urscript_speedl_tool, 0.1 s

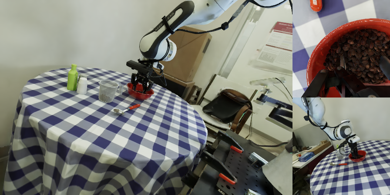R 42 287 769, 0 100 0, -85 0 53, 57. Camera 314, 11 36 93, 95 -30 0

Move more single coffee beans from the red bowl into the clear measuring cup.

speedl(in_tool([-0.003, 0.003, -0.008, 0.00, 0.00, 0.00]), a=5)
rq_move(203)
